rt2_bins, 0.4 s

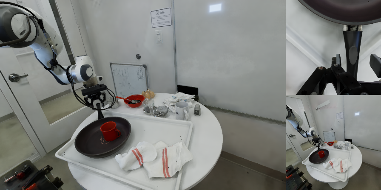R 626 264 120, 0 -1 -100, -82 57 0, 55. Camera 128 -524 584, 70 56 -43, 56 -81 -15

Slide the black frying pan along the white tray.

0 129 135 105 128 129 131 97
